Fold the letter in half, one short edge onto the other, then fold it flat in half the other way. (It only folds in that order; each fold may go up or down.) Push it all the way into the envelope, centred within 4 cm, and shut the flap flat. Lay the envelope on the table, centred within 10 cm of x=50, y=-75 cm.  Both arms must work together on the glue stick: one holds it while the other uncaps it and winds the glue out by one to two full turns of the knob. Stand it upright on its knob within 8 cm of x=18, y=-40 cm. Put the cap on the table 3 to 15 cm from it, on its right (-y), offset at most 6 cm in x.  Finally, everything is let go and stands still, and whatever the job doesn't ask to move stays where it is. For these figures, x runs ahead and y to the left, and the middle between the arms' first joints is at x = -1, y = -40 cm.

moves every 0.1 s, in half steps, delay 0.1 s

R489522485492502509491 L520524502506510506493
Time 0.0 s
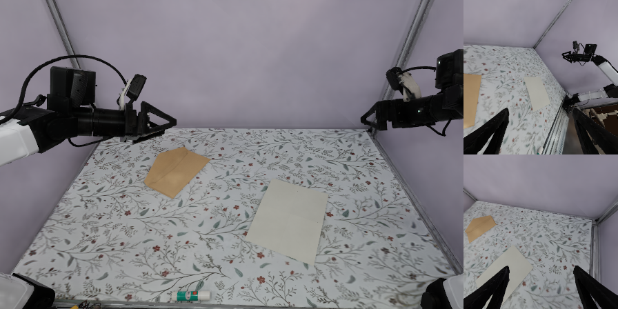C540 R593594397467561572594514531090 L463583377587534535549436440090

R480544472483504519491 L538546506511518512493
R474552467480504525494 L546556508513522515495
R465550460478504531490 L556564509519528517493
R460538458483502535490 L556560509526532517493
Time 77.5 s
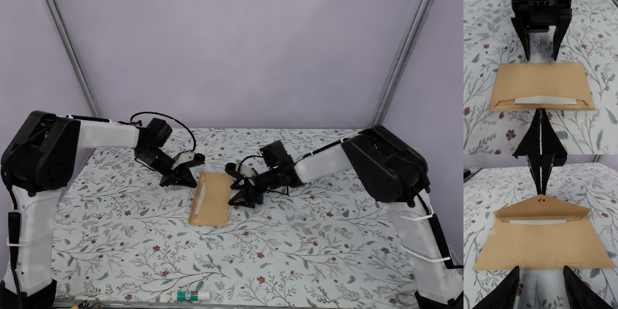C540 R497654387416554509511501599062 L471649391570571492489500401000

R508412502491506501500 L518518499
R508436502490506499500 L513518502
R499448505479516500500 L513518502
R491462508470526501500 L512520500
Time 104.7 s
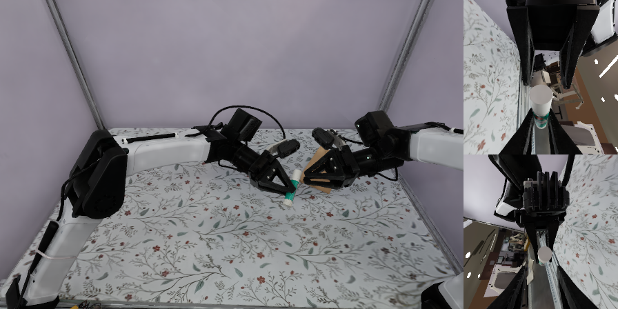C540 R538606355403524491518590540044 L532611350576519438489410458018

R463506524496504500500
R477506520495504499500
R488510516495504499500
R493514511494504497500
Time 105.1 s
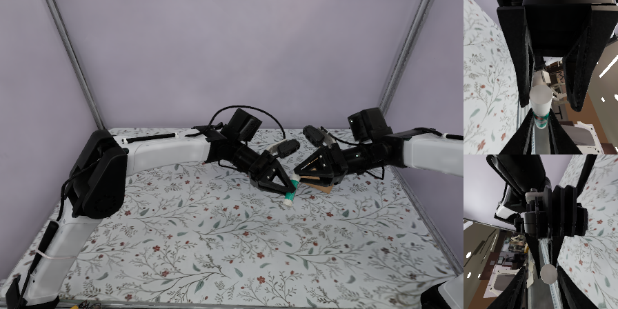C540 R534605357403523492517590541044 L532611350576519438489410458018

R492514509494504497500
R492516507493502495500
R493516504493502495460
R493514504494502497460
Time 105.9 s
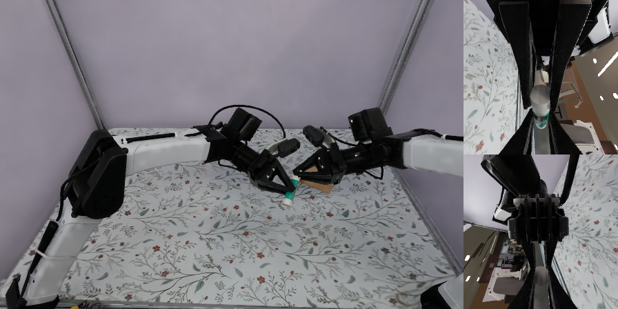C540 R534606358403524494519590540018 L532610349575518437487410459018

R491508501 L502510503
R491508501 L502510503
R508490523 L502510503
R526470545 L502510503
R537452569 L502510503
R545436583 L500512500
R550428591496502505490 L497518483492504507490
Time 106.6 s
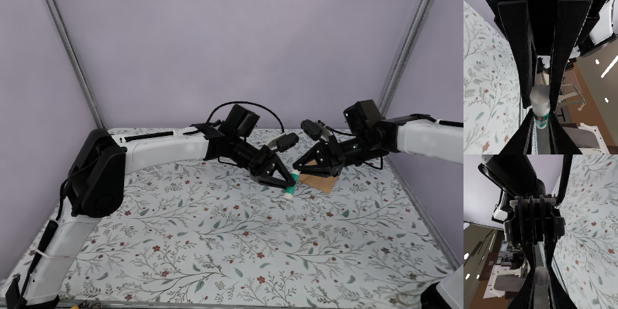C540 R534602364405528489521589541018 L533607355579519442487412454018

R558420598493506508490 L494528469489510509490
R556432581494510510490 L490538455485514511490
R556444562493514511490 L489546441484520512490
R530478515489506509490 L495540455487516510490
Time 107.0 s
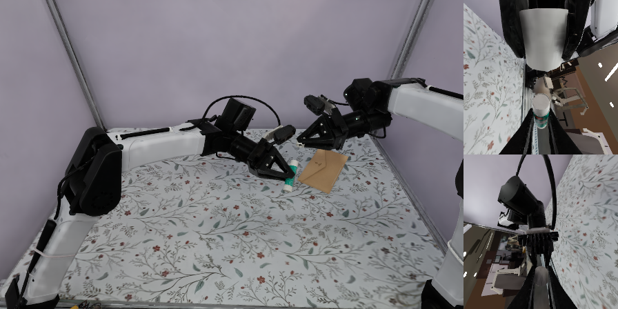C540 R544592379404527497523587544018 L532608354579520442490411456018

R489502485483494507490 L497522474493510504490
R484504488487494505490 L498518480496508500490
R487504494490496506490 L500516484497508499490
R489504497490496506490 L500516484497508499490
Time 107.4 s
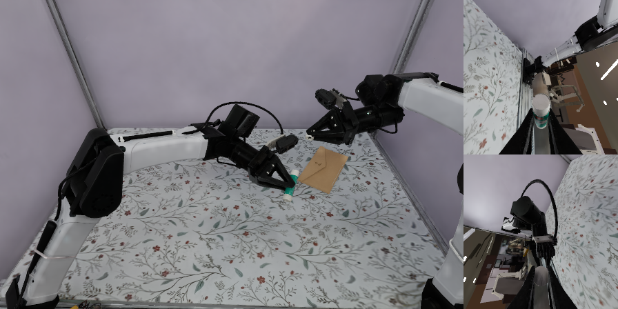C540 R544592377404526495522588541018 L532609352578520440490410458018

R489506497489496504490 L500516484497508499490
R489504497489496504490 L501516486497506499490
R489506497489496504490 L501516486497506499490
R489506497491496505490 L501516486497506499490
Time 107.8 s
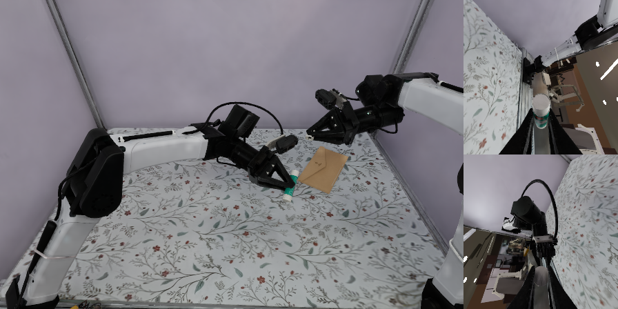C540 R544592377404526495522589541018 L532609352577520440490410458018

R489504497491496505490 L501516486497506499490
R490504499491496505490 L501516486497506499490
R490504499491496505490 L501516486497506499490
R488504500491496505490 L502514487497506499490
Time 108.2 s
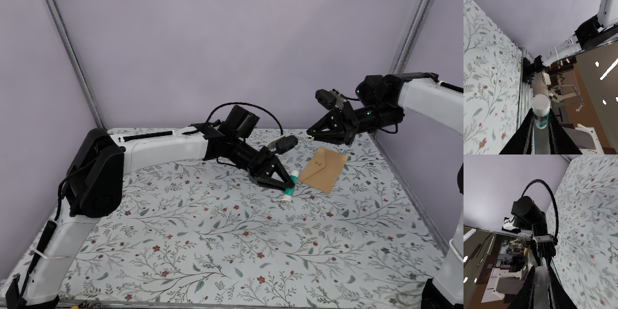C540 R544592377404526495522589541018 L532610352577520439490410458018

R488504500491496505490 L502510492
R488504500491496505490 L502508496
R488504500491496505490 L502510496
R488504500491496505490 L503510498
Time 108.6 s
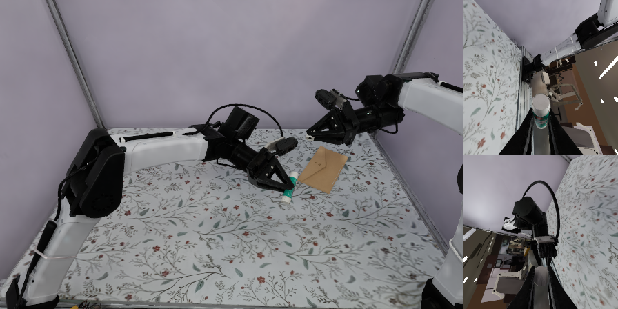C540 R544592377404526495522589541018 L532610351577519438490409459018

R488504500491496505490 L503510498
R490506499491498505490 L503510498
R494506501492498502490 L503510498
L503510498
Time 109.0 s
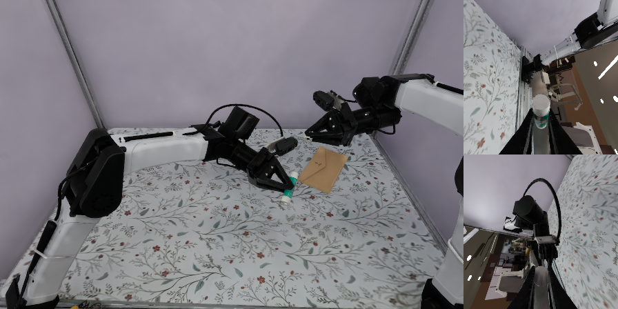C540 R543592377403524492520590539018 L532610351576519438489409459018

L503510498
L503510498
L503510498
L503510498
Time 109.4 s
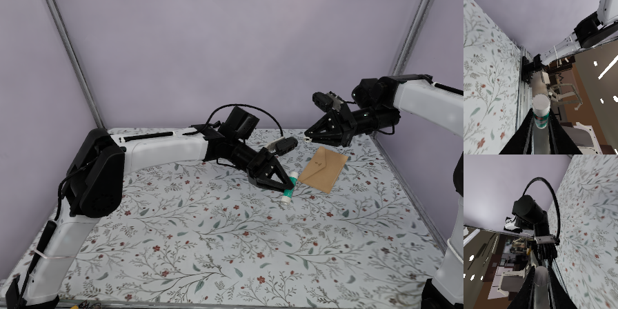C540 R543592377403524492520591538018 L531610351576519438489409459018

L503510498
L503510498
L504508500
L503506501
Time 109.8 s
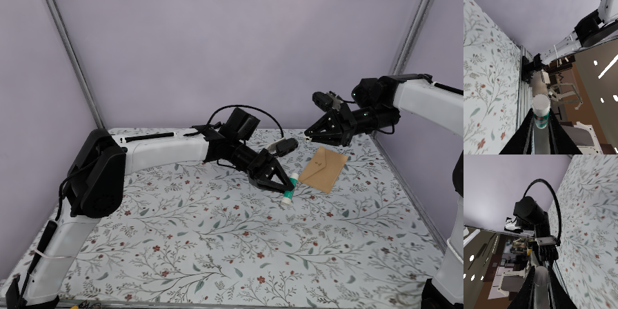C540 R543592377403524492519591538018 L532611351576519438489409459018

L501504502
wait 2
R494522490516496496490 L490508506495486503490
R489544476530492492490 L476514511487472505490
R485566465543488487490 L465514515482458508490
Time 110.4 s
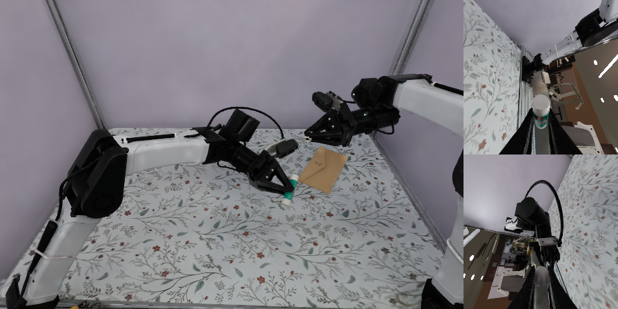C540 R542594376403524491519590540018 L530617349576518438493407463018

R485572458555488483490 L468474528487448501490
R487566461565488481490 L476436542496442493490
R490564467571488480490 L475426553497438490490
R490568471571488480490 L472438560493436492490
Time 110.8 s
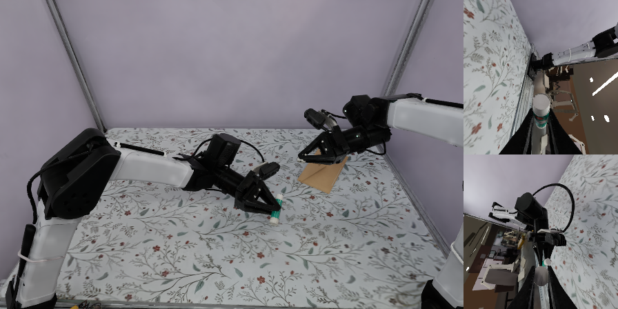C540 R538605368406531488519580557018 L523622347585519451506404474018

R491574475571488480490 L470454561489434497490
R492576477570488478490 L468466560486432499490
R490576478571488480490 L465466559486432499490
R491572480573490479490 L463464560486432499490
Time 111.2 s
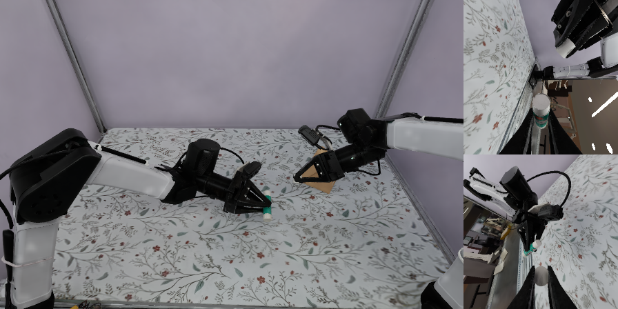C540 R536617361409540489518562576018 L518624350594520471516403485018

R492572482574490481490 L461462561487432498490
R491570484574490481490 L459464561486430499490
R489570488572492482490 L458468559486430499490
R485574490571492483490 L458470556485432497490
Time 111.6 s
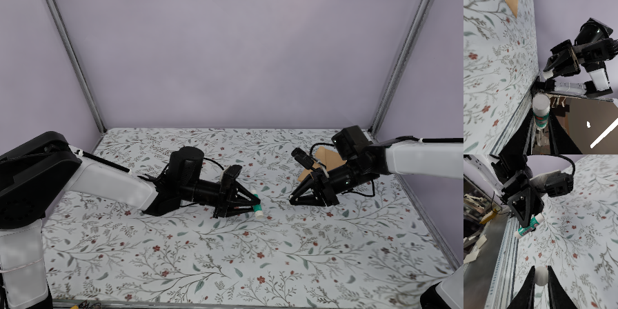C540 R533628353413549493514539591018 L512625353597524494524403498018

R481576488569494484490 L461472552486436496490
R486558499559498487490 L469470546491446496490
R479554503550502490490 L473470541493452495490
R472550507544504493490 L472468539493454495490
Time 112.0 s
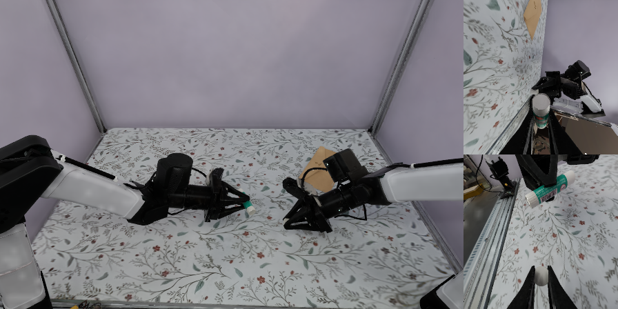C540 R530640347417556497509519598018 L507627357595528512526404511018

R465558499539504496490 L466472538491452496490
R474548503530508496490 L472470532495460496490
R476556507521512497490 L469474534494456497490
R472554511518516499490 L463482535490452499490
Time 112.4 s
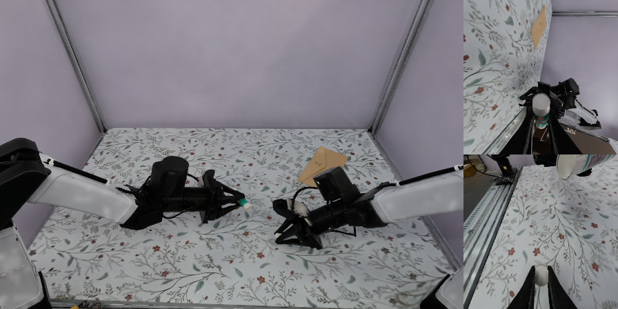C540 R525649342418557499505507600018 L504626359593529524525405518018

R474550510514514501490 L462488534488454500490
R487546514512514500490 L455492535485448502490
R497532527513516502490 L450492538483444503490
R501516530514516504490 L443496537481438504490
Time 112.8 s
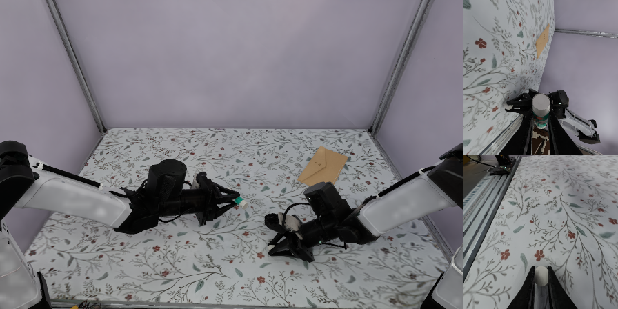C540 R521657340419558500505506600018 L500628360587534537524407529018

R502508524511514503490 L437500539480434505490
R506502519510512501490 L433502541480432505490
R505498518509512499490 L429506541479430507490
R507502517506512499528 L442504536484444504490
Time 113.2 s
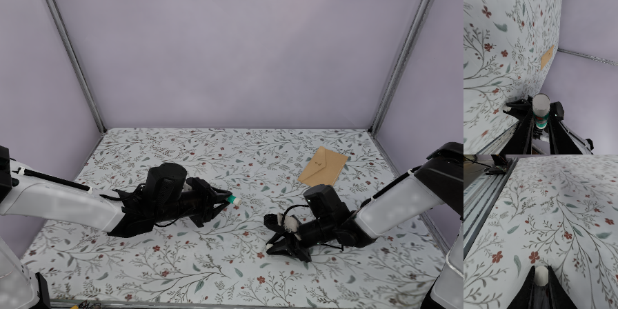C540 R521658342418557502506504600018 L494629363575541551520412543018

R509502516506512499527 L452496530492458502490
R508502514506510499525 L467488526499470498490
R508502514506510499500 L475480521502478496490
R508502514506510499500 L479476519504480495490
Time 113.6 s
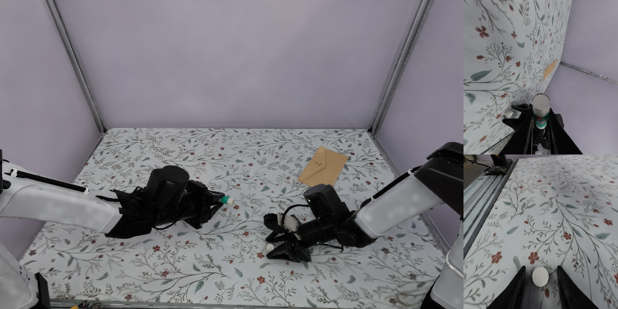C540 R521658342418557503506504600045 L491632364568546557517415549018

R508502514506510499500 L480476518505482497490
R508502514506510499500 L480478518505482497490
R508502514506510499500 L482476517505484497490
R528480512506510499500 L484476516504484495490
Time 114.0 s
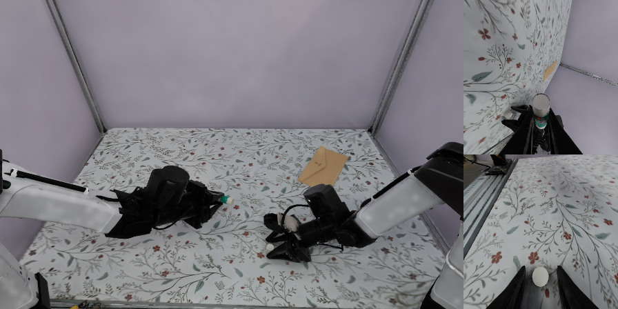C540 R521658342418557503506504600045 L491632364567546557517415549018

R544456509506510499500 L484476516504484495490
R545450506504508500500 L484476516504484495490
R522432518514510508500 L484476516505484497490
R499436514520510514500 L484476516505484497490
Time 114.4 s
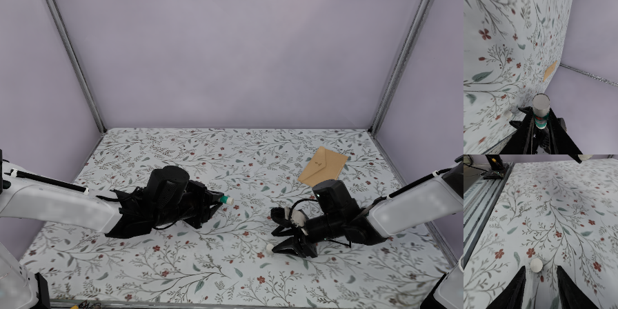C540 R525650344417554510511499599045 L491632364567547558516415550018

R478444517523512519500 L486476515505486497490
R462440531528518525500 L487478514505488497490
R446430542536520530500 L489480513505490497490
R440424553538522534500 L489480513505490497490
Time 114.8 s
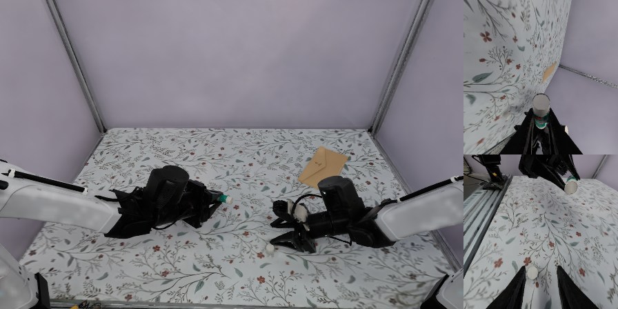C540 R520643346413545518515490598045 L490632365566546559516415550018

R461444545528520525500 L489480513504490495490
R466444545528520525500 L489480513504490495490
R466440545528520525500 L489480513505490497490
R464440541528518525500 L489480513505490497490
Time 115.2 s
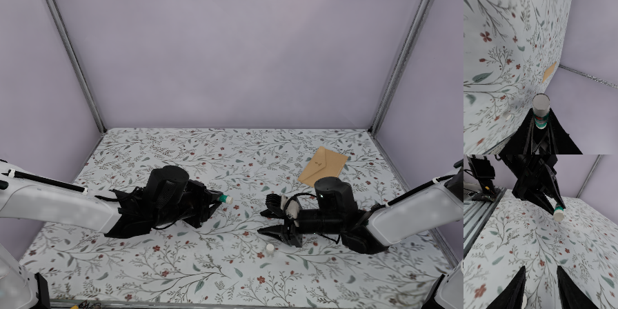C540 R514638350410534528522480595045 L490632365566546559516415550018

R472450535521516520500 L489480513505490497490
R475444537521516520500 L489478513505490497490
R477442536521516520500 L489480513505490497490
R478446534520514519500 L490480510502490496490
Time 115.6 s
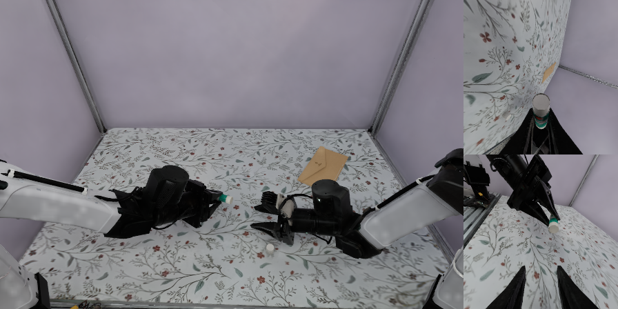C540 R510635352409526533527475593045 L490631365566546560515414549018

R480454530517512518500 L490486510502492496490
R482456529516512516500 L492488509503492498490
R481456527514512517500 L492488509503492498490
R483456526513510515500 L492488509503492498490
